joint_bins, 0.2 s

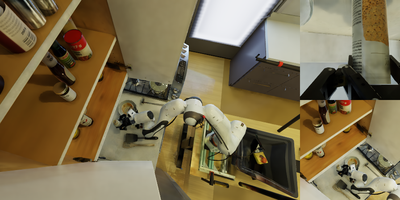R joints -24 60 31 -93 -23 200 -13, 843 78 129, 79 30 -53, -33 94 3, 57. Camera 506 251 1352, 9 -35 -93, -97 -25 0

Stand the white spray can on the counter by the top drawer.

128 134 129 132 125 129 127 49
